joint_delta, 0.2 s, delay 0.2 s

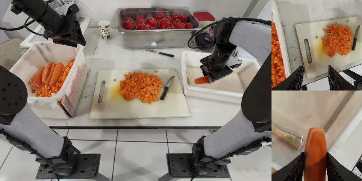R joints -12 91 74 -61 10 56, 310 -324 138, 16 -21 -96, -93 -36 -8, 35. L joints 4 95 107 -83 21 8, 347 197 281, 33 -33 -88, -19 -94 28, 40. Camera -82 -2 562, 61 -1 -79, -1 -100 1

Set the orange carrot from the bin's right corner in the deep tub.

R585380415610426519465 L454501449511600457501
